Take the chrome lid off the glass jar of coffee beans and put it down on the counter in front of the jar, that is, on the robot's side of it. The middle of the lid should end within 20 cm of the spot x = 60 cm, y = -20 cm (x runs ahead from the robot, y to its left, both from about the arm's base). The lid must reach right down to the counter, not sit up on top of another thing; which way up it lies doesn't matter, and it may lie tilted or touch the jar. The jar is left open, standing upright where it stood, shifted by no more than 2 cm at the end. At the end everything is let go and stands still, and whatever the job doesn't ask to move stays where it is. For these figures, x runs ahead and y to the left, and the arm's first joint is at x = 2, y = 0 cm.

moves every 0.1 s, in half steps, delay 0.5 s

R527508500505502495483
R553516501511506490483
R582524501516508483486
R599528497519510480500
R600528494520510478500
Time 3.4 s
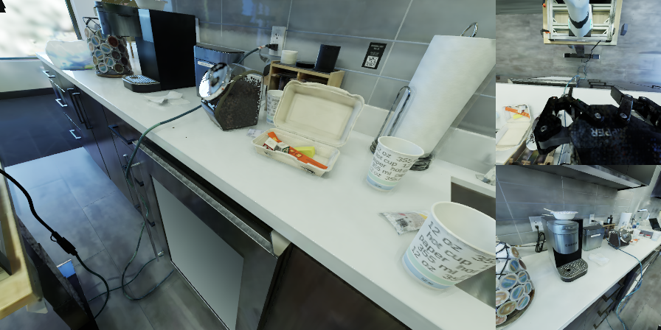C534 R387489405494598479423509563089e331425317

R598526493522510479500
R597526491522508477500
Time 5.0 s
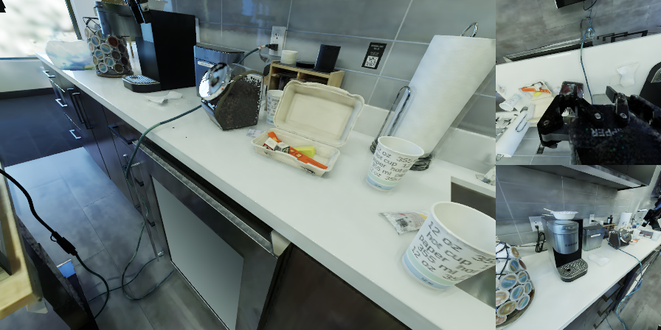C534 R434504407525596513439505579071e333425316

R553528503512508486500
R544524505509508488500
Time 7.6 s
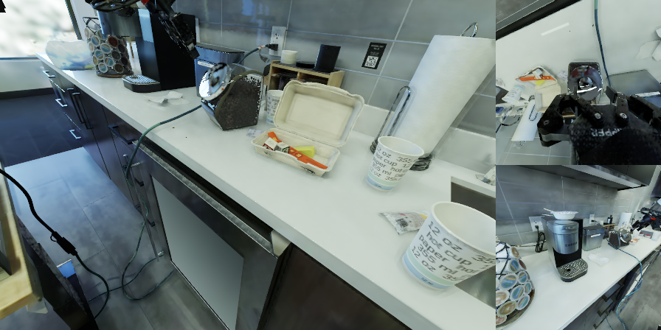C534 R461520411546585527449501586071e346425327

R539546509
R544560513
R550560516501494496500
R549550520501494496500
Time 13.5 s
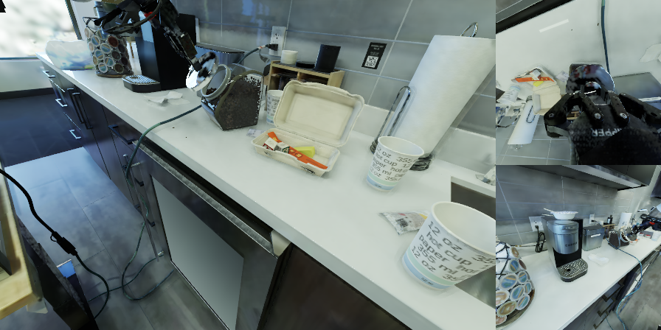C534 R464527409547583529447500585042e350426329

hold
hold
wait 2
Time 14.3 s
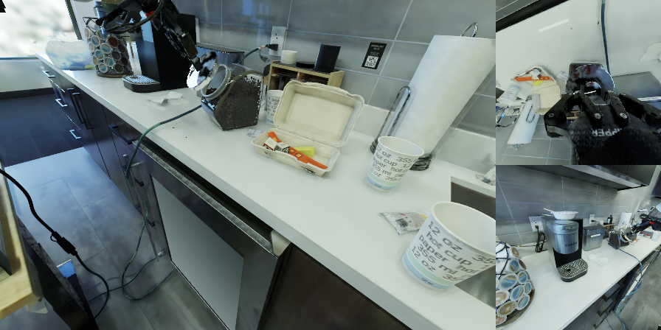C534 R464526410547583529447500585041e350426329

R511508404474484531490
R504504425481484526490
R502514433481484528490
R502526433480482530490
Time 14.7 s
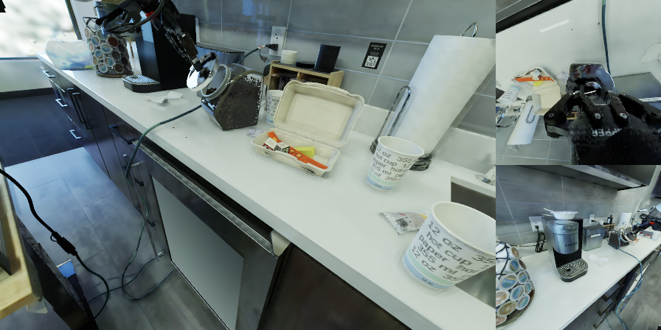C534 R465527408546584528446501584041e350426329

R503530445483484527490
R513544448483482527490
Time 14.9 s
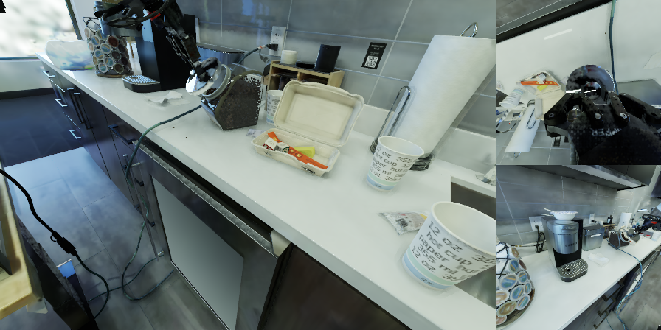C534 R466529401540589523445503583041e351426328

R516558452480482530490
R513554464483484527490
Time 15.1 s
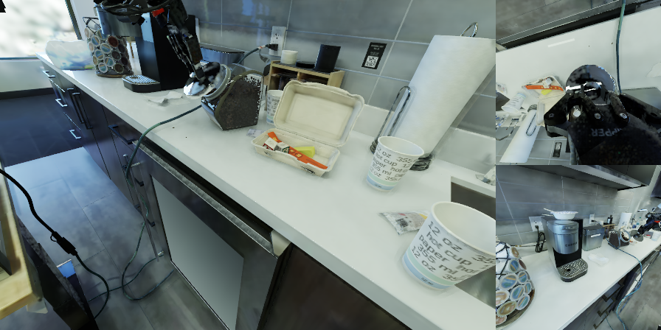C534 R467529393532593517441505581041e352426328

R517566471483484529490
R520576478480482530490
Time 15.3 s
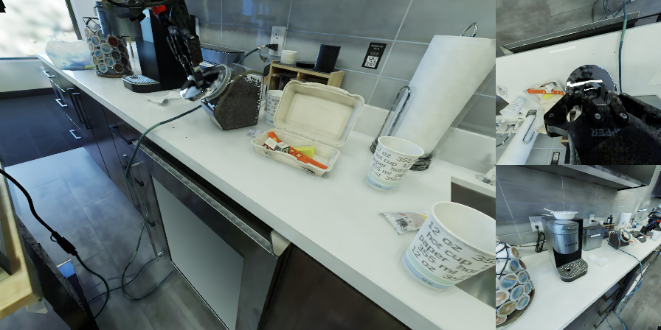C534 R467531387525596512439506579041e353426328

R516566485483484527490
R520574495481484528490
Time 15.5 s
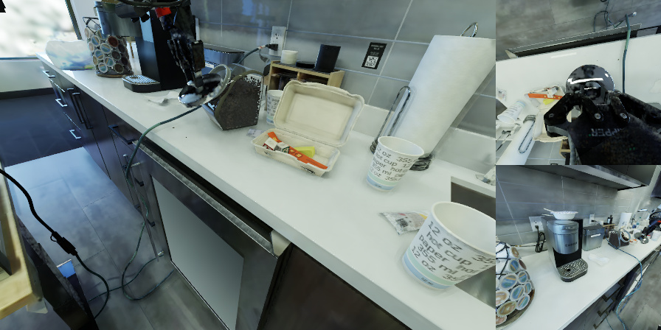C534 R468533384520597509436506577041e355427329

R521580499480484530490
R518568502481484526490
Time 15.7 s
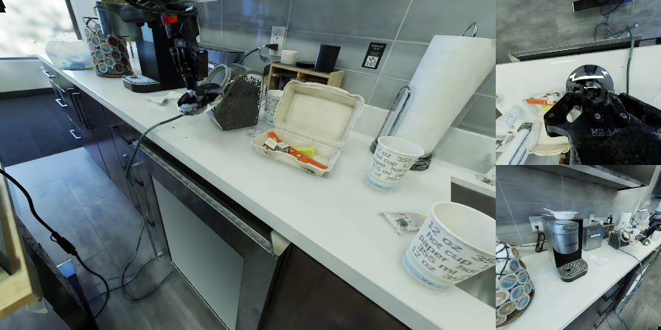C534 R469538380514599504434506575041e359428332

R521566507481484526490
R518558509484486523490
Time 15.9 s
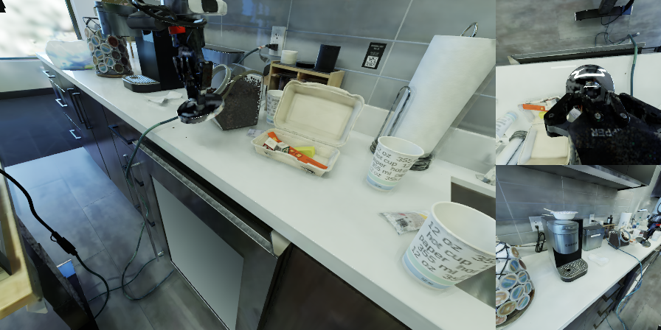C534 R470543378507600499431506572041e364430335

R516550510485486521490
R514540510487488518490
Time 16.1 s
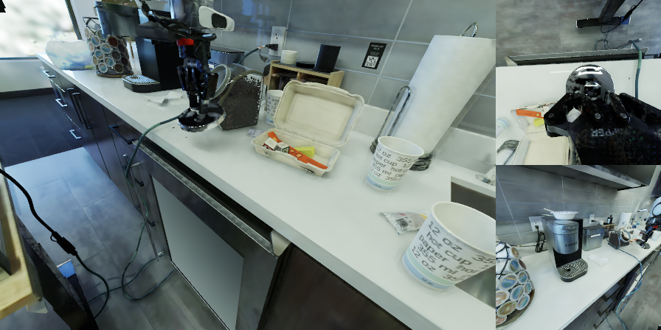C534 R471549377501600494429505570041e369433338

R508532508491490512490
R507524506496492509490
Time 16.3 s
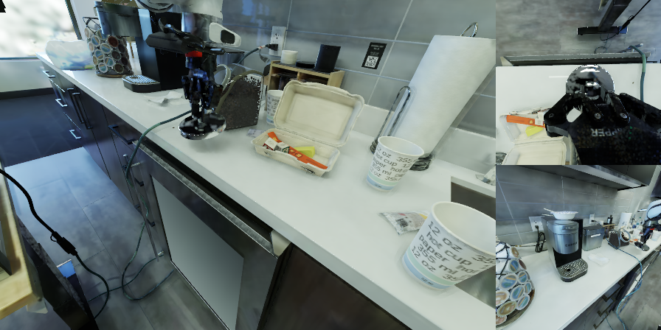C534 R471554376495599489427503568041e375437342

R501518502499492506490
R500514502499494504490
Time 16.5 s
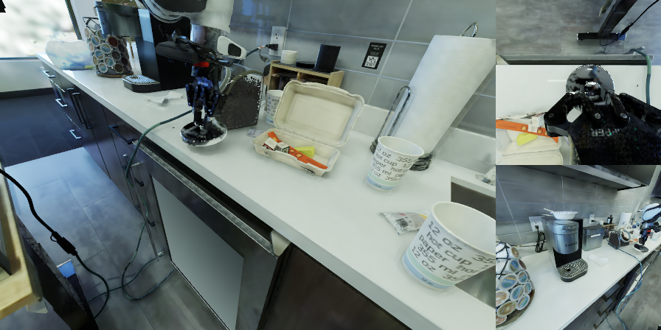C534 R472559377490598485425502566041e380440346

R498506501499494504490
R498508501501494502490
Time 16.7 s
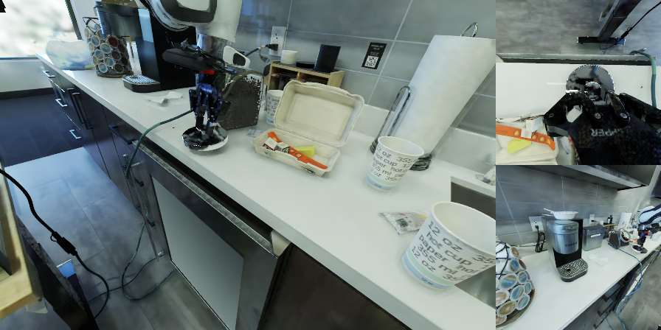C534 R474563377486597481424501565041e384444349

R497510503501494502490
R499510504501494502490
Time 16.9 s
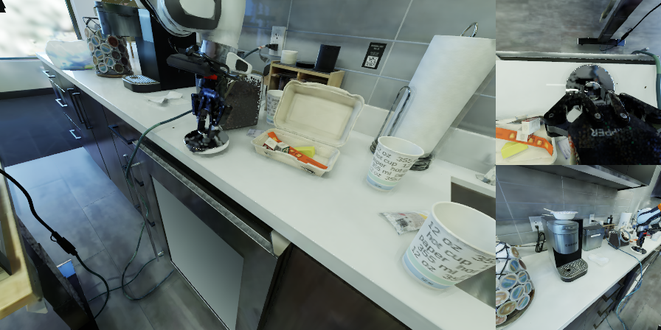C534 R474565378485597481423501564041e385446350

R499510504
R499508504
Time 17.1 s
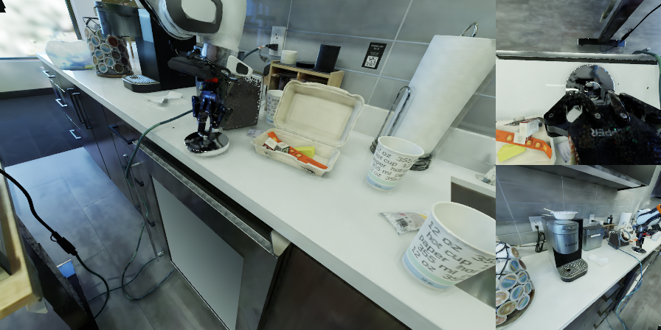C534 R474567377485597480423501564041e386446350

R499508504
R499508504
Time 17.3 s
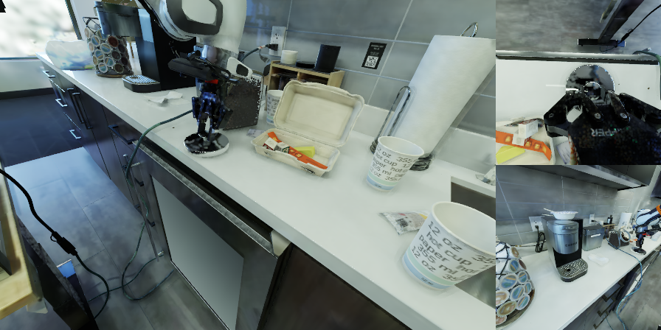C534 R474567377484597480423501564041e386447351

R499508504
R499508504
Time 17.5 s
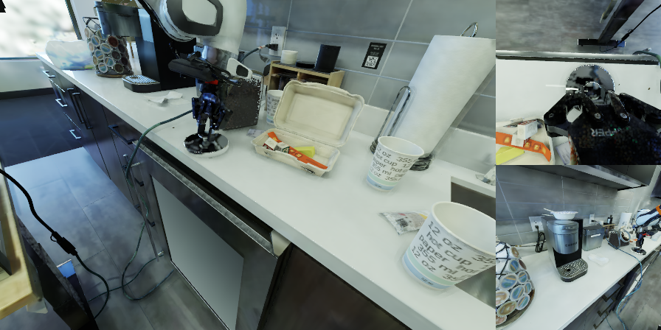C534 R474567377484597480423501564041e386447351

R500508502
R500506502
R498506500
R498506500
